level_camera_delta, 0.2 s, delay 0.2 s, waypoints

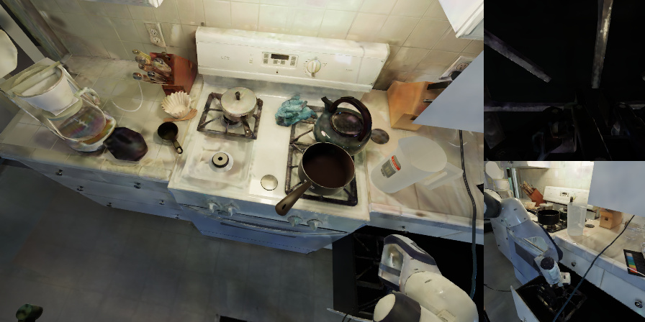R 637 1135 75, 6 95 30, -99 1 16, 21. Camera 804, 0 89 47, 100 0 0

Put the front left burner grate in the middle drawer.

R500575510500503500540
